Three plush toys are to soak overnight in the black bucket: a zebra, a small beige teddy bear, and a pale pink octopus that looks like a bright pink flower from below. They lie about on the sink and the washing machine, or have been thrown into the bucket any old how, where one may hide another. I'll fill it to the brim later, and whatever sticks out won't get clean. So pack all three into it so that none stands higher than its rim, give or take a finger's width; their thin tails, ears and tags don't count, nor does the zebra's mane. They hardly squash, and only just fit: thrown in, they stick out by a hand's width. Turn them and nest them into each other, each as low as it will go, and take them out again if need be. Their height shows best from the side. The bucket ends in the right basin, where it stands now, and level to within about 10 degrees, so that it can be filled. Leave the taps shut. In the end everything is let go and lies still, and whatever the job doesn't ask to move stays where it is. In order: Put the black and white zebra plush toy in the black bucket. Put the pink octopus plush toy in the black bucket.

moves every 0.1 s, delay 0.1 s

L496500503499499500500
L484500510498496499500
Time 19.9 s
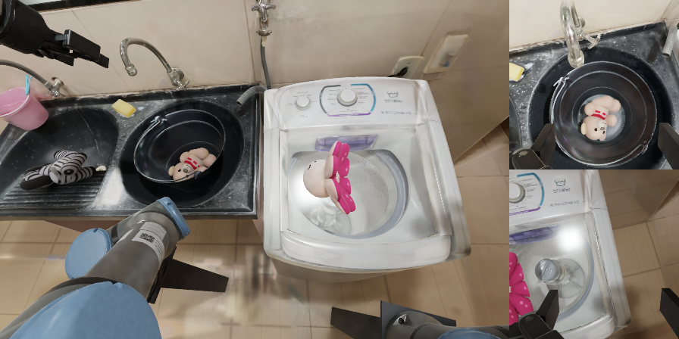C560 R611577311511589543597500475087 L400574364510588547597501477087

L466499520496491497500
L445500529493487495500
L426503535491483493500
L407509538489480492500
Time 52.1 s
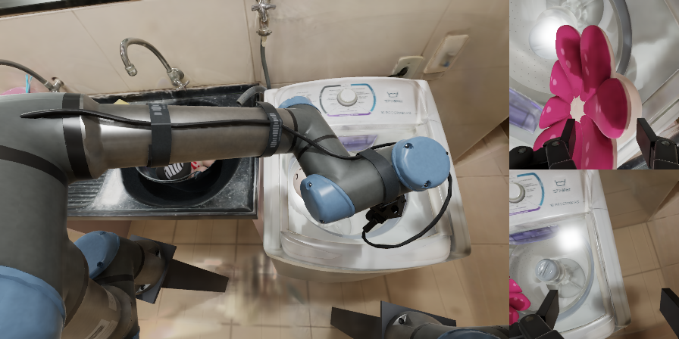C560 R611577311511589543597500475087 L533649317481593533421506439055

L499508500
L498508501
L498508502
L498508502
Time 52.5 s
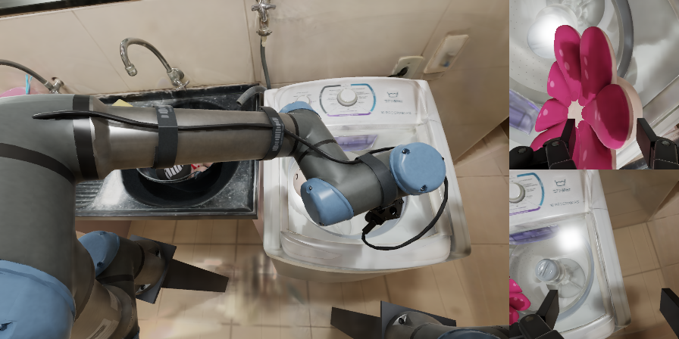C560 R611577311511589543597500475087 L533652317481592533422507437055

L498507502
L498507501
L498506501
L499506501
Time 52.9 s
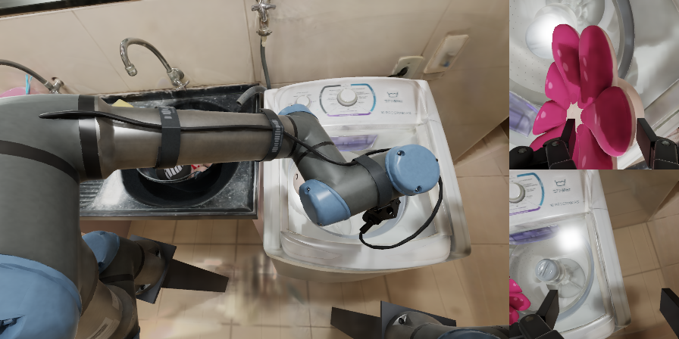C560 R611577311511589543597500475087 L533654317481592533422507437055

L499505501
L499505501
L498504501
L498504501
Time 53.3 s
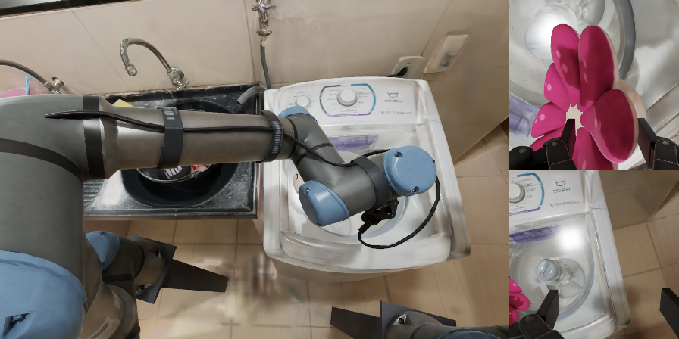C560 R611577311511589543597500475087 L532656318481592533422507437055

L499504501
L499504501
L499504501
L498503500
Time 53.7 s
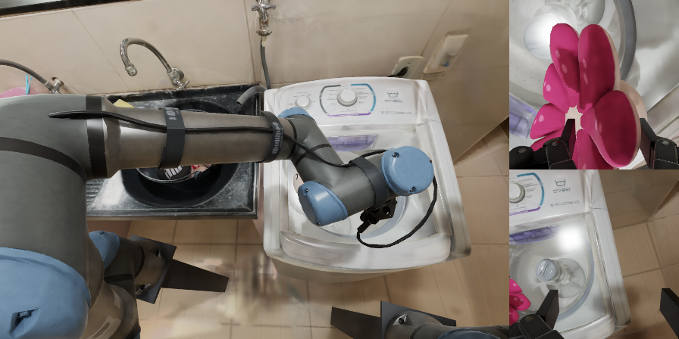C560 R611577311511589543597500475087 L532657318481592533422507437055

L499503500
L499504500
L499504501
L499504501
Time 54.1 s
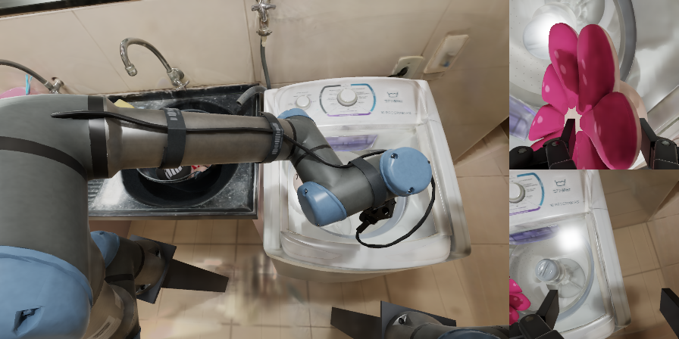C560 R611577311511589543597500475087 L532658319481592533422507437055

L498503501
L499503501
L499502500
hold
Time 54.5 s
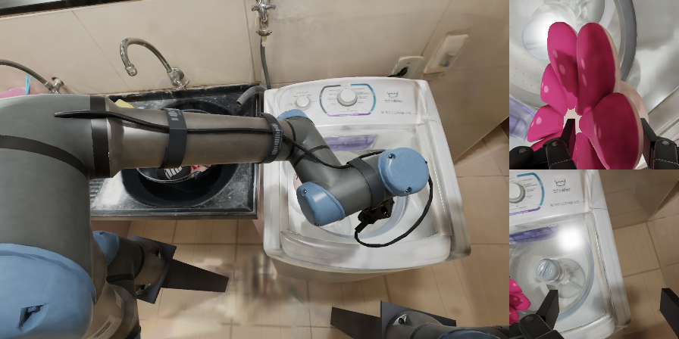C560 R611577311511589543597500475087 L532658319481592533422507437055

hold
hold
L499500500500500500460
L499500500500500500460
L500500500500500500460
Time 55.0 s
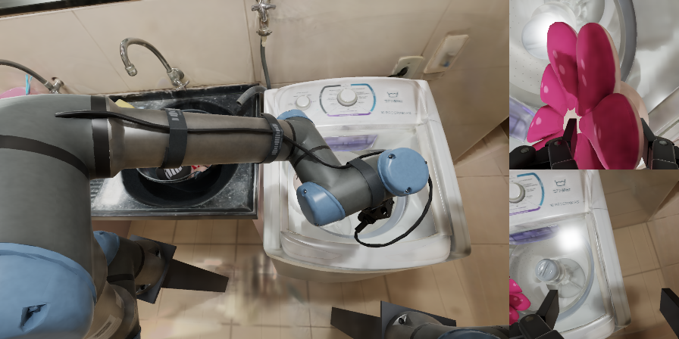C560 R611577311511589543597500475087 L531659319481592533422507437044

L501499500500500500463
L500500500500500500468
L500500500500500500469
L500500500500500500470
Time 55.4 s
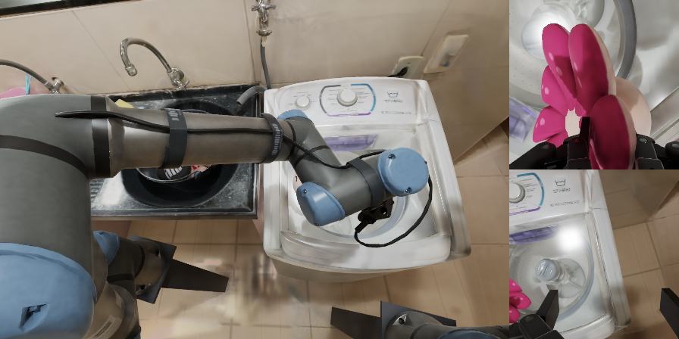C560 R611577311511589543597500475087 L532659319481592533422507437029

L500500500500500500471
L500500500500500500471
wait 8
L500497500
L500495500
L500491500
L501489500
L501485500
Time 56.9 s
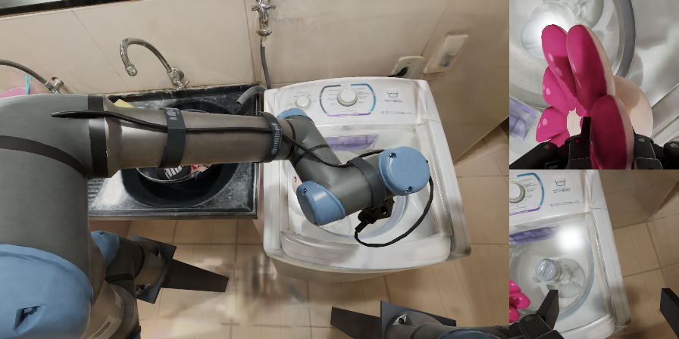C560 R611577311511589543597500475087 L531657319481592533422506437027

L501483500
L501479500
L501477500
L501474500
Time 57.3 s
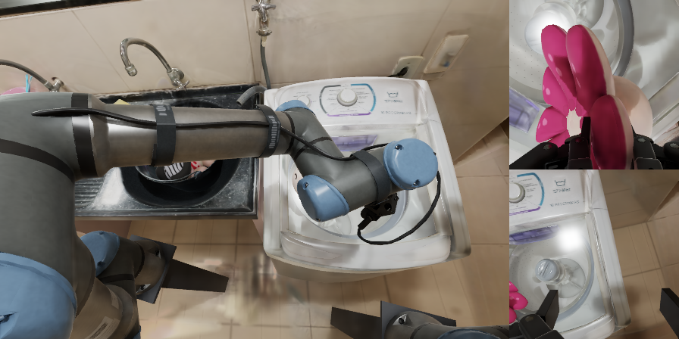C560 R611577311511589543597500475087 L531651319481592533422506437027

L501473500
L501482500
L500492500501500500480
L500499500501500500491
